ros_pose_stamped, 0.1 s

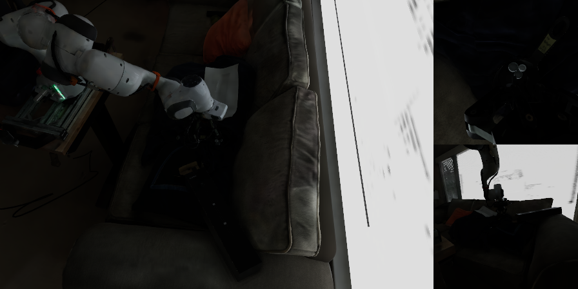R 710 -34 127, 29 4 -96, -56 82 -13, 23. Camera 905 -796 1269, -14 53 -84, 97 26 0
pose: {position: {x: 0.7098, y: -0.0342, z: 0.1271}, orientation: {x: -0.300, y: 0.943, z: -0.023, w: 0.145}}
gripper: {position: 0.0231}

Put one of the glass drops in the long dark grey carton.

pose: {position: {x: 0.7182, y: -0.0328, z: 0.1107}, orientation: {x: -0.297, y: 0.943, z: -0.026, w: 0.151}}
gripper: {position: 0.0227}
